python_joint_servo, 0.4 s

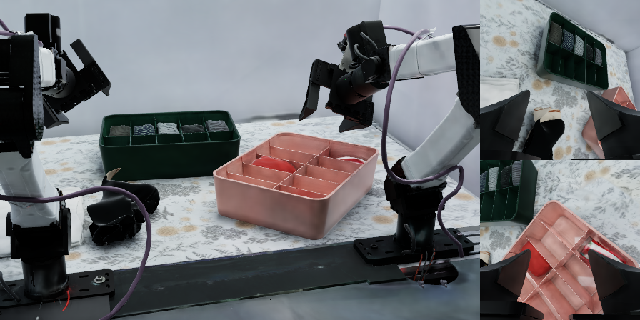R joints 8 51 33 -12 -4 22, 292 -242 153, 85 18 -50, -1 -94 -35, 88. L joints -6 53 38 -6 7 -33, 324 234 209, 91 -21 -36, 1 -85 53, 89. Camera -862 207 539, 91 -21 -36, -23 -97 0
right.servo_j([0.131, 0.891, 0.568, -0.207, -0.071, 0.381])
right.gripper.move(0.088)
left.servo_j([-0.109, 0.931, 0.670, -0.105, 0.121, -0.568])
left.gripper.move(0.089)

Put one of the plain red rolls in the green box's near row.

right.servo_j([0.226, 1.039, 0.749, -0.472, -0.063, 0.162])
right.gripper.move(0.047)
